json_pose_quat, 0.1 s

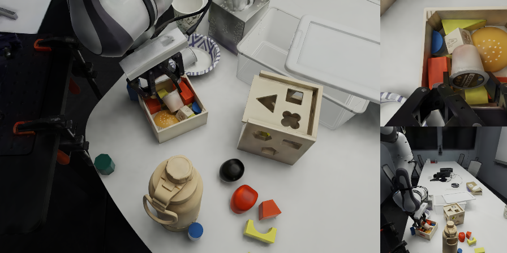R 411 18 53, 34 -26 -90, -88 -44 -20, 50. Camera 432 -387 663, 4 45 -89, 100 -7 1
{"arm": {"position": [0.411, 0.018, 0.053], "rotation": [0.017, 0.819, -0.530, 0.217], "gripper": 0.050}}

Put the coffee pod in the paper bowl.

{"arm": {"position": [0.409, 0.019, 0.060], "rotation": [0.019, 0.819, -0.531, 0.217], "gripper": 0.010}}
